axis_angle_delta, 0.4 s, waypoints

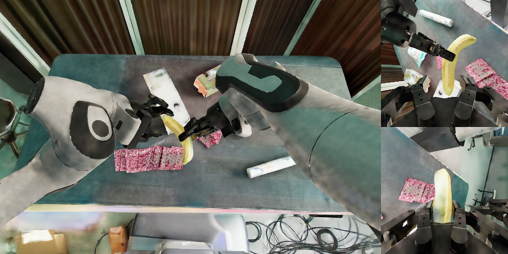R 449 -15 213, -26 73 -64, -23 59 77, 35. L 467 56 274, 21 -57 -79, -65 52 -55, 62. Camera 190 -27 856, 41 1 -91, 0 -100 0

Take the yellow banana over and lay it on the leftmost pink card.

right position: 0.3 -0.4 1.3; rotation: 0.42 0.89 0.16 0.4; gripper: 3.5
left position: 0.0 0.0 0.0; rotation: -0.86 -0.29 0.42 0.2; gripper: 6.2
